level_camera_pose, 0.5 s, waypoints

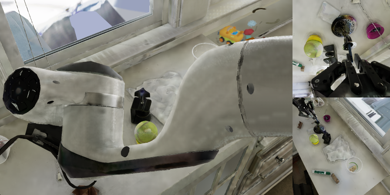R -125 608 498, 17 82 55, -89 -11 44, 17. Camera 744, 0 74 67, 100 0 0
R469652374517582555411489544017

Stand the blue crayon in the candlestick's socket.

R468645371518582555411489544035
